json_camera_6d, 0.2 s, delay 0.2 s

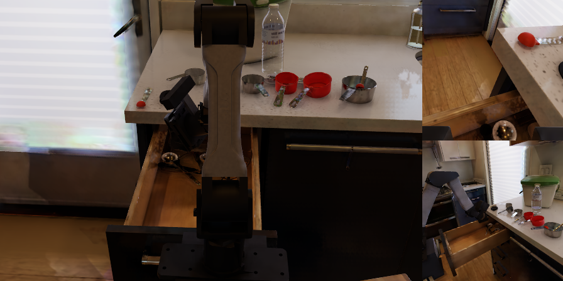R -83 7 1164, -72 12 68, 47 -64 61, 22. Camera 553, 0 -86 -52
{"arm": {"position": [-0.083, 0.007, 1.164], "rotation": [-0.510, -0.759, -0.406, 0.467, -0.640, 0.610], "gripper": 0.022}}

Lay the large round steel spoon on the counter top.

{"arm": {"position": [-0.079, 0.032, 1.184], "rotation": [-0.527, -0.701, -0.480, 0.379, -0.699, 0.606], "gripper": 0.022}}
